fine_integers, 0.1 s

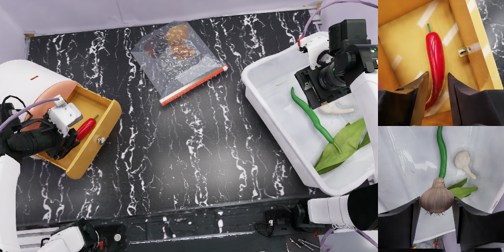R 304 -361 188, 31 -12 -94, 30 -93 21, 52. L 272 319 136, 48 -47 -74, -78 -62 -11, 34. Camera 17 10 825, 35 -2 -94, -9 -100 -1
30357,-36124,18791,28990,4944,4326,5216,27219,31939,13591,24409,-12490,10189,3380

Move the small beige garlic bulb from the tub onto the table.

28710,-26988,20731,29778,3060,4593,1274,27121,31508,14573,24301,-12522,10224,3406
